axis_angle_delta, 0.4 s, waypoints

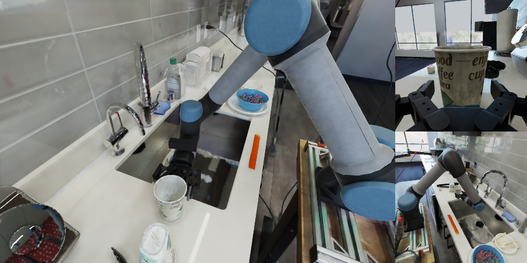R 475 272 56, -24 97 -1, 97 24 -1, 85. Camera 306 551 532, 28 -74 -61, -92 -39 5

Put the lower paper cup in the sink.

position: 0.4 -1.5 9.3; rotation: -0.98 -0.17 -0.06 28.7; gripper: 8.5
